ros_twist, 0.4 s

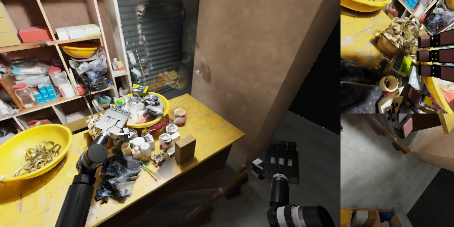R 517 -473 144, 76 18 -62, 19 -98 -6, 117, tips -37 85 167, 69 210 227, 67 239 202, 64 257 170. L 760 246 175, 40 -68 -61, -85 -53 3, 49, tips -21 -99 155, -25 -148 162, -33 -169 138, -33 -188 111. Base. Camera 112 -4 816, 78 -2 -62, -3 -100 0

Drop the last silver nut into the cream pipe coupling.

right_twist: {linear: {x: 0.000, y: 0.000, z: 0.000}, angular: {x: 0.00, y: 0.00, z: 0.00}}
right_gripper: {position: 0.117}
right_thumb: {thumb_x: 0.000, thumb_y: 0.000, thumb_z: 0.000}
right_index: {index_x: 0.000, index_y: 0.000, index_z: 0.000}
right_middle: {middle_x: 0.000, middle_y: 0.000, middle_z: 0.000}
right_ring: {ring_x: 0.000, ring_y: 0.000, ring_z: 0.000}
left_twist: {linear: {x: 0.012, y: -0.002, z: 0.058}, angular: {x: -0.05, y: 0.09, z: 0.02}}
left_gripper: {position: 0.048}
left_thumb: {thumb_x: 0.000, thumb_y: 0.000, thumb_z: 0.000}
left_index: {index_x: 0.000, index_y: 0.000, index_z: 0.000}
left_middle: {middle_x: 0.000, middle_y: 0.000, middle_z: 0.000}
left_ring: {ring_x: 0.000, ring_y: 0.000, ring_z: 0.000}
cmd_vel: {linear: {x: 0.000, y: 0.000}, angular: {z: 0.000}}
